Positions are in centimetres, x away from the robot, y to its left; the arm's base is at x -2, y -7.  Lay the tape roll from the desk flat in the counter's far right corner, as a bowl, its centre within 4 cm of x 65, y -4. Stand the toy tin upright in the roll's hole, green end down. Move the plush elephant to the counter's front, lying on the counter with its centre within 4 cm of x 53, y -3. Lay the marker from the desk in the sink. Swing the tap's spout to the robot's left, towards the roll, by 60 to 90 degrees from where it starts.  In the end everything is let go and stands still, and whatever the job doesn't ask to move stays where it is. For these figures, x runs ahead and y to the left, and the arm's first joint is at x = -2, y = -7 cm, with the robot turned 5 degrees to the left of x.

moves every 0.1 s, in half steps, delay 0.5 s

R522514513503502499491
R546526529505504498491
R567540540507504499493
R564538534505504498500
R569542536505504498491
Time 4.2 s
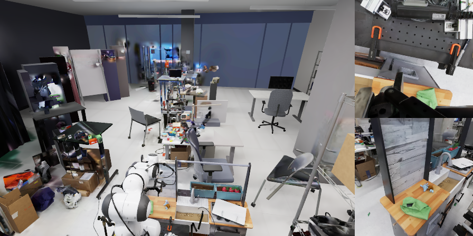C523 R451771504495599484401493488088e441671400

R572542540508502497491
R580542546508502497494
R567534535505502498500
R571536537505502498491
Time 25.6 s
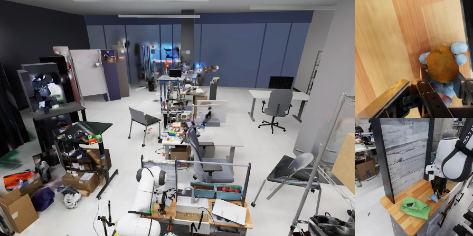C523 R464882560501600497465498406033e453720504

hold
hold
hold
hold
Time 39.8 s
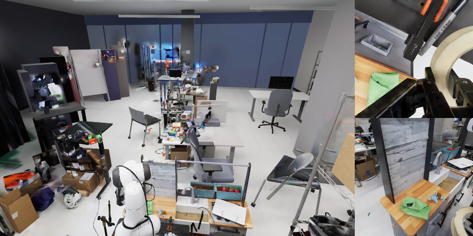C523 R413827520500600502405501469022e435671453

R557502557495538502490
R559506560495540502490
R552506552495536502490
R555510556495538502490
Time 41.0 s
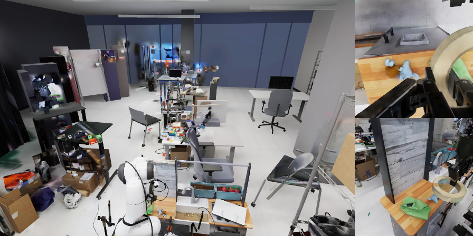C523 R440829541502600502403501524021e439676466

R551542559496536505490
R552546561496538505490
R550548558496536505490
R552550561496538505490
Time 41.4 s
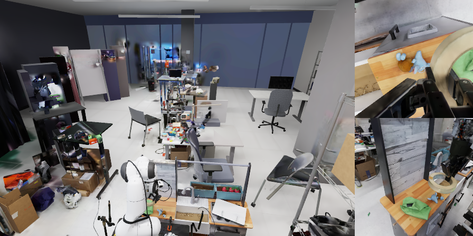C523 R449833548502600502409500542021e440680473

R554552562496538505490
R550550561497538505490
R552552561496538507490
R551554563496538507490
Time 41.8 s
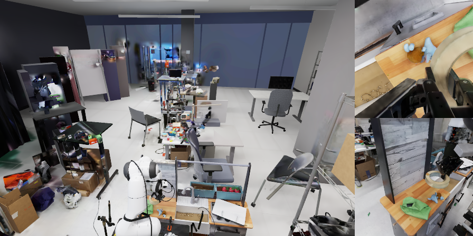C523 R458839555502600502418501558021e442686481

R548552561496536507490
R546558561496536507490
R544566560496534507490
R542572559496534507490
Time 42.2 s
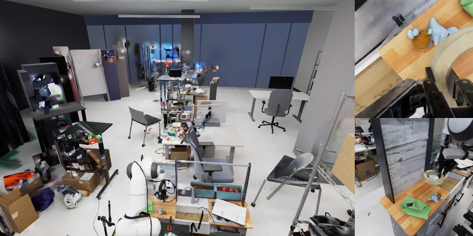C523 R467846563503600502431501572021e443694489

R533584550498528508490
R524592541498522508490
R513588533498516508490
R501582525498512508490
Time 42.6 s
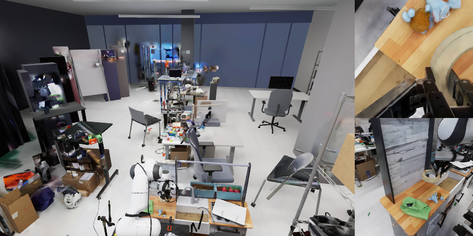C523 R476853570503600501445501583021e446704496

R491570522500508509490
R486558520500504509490
R487544518500504509490
R488536516503504508490
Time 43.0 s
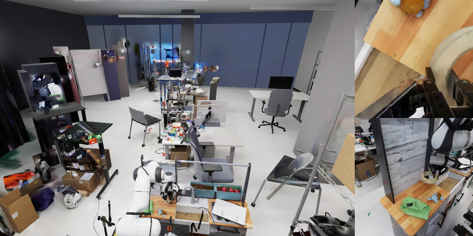C523 R483864575504600500456501590021e449715502

R488530514503504508490
R488526514503502508490
R488522512503502508490
R488522512503502508490
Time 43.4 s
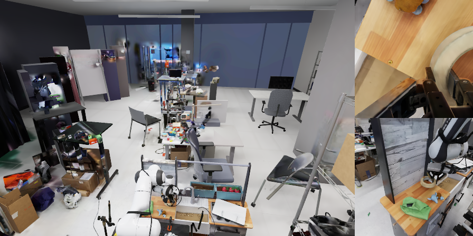C523 R484875576504600499459503591021e450724505

R488520512503502508490
R488518512503502508490
R488514510503502508490
R488512510503502508490
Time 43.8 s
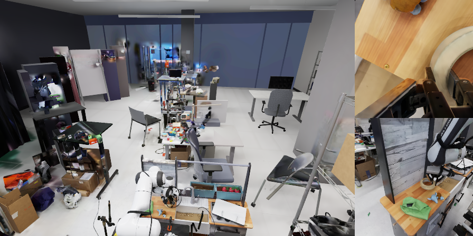C523 R484879577504600499459503591021e450728507

R488508510503504508490
R487506509502504510490
R487506509502502510490
R487504509500502509518
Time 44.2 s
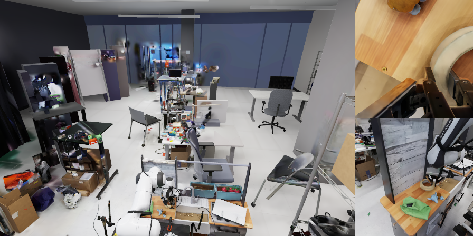C523 R484881577504600499459502591021e450730507

R490504506501500507518
R492502503500500504518
R495502497498498504510
R495502496
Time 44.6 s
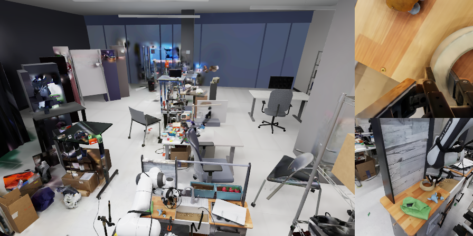C523 R484882577504600499459502591021e451731507

R498502495
R499502497
hold
hold
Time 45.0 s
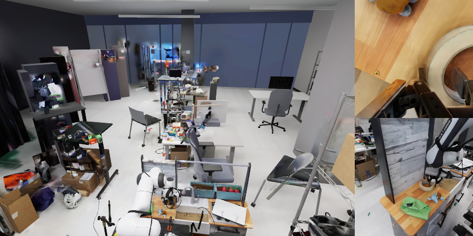C523 R483882579501600501461500592039e452731507

hold
hold
hold
hold
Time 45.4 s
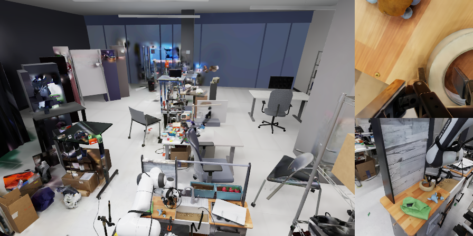C523 R483883578500600500460500592040e452731507

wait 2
R501452498
R501404498
R490362488498498499500
R477332471498494499500
R472366462496494498500
R447382431495486497500
R428398407494480495500
R411404387492472494500
R401400380495468493500
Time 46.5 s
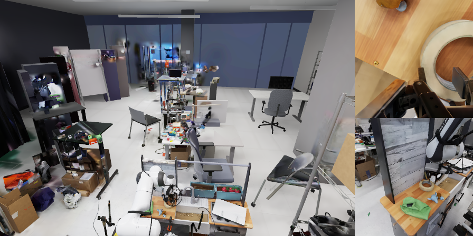C523 R484874581500600501460499592040e451726506

R428418407499476493500
R430416407501476494500
R430414403501474494500
R420406396500470491495
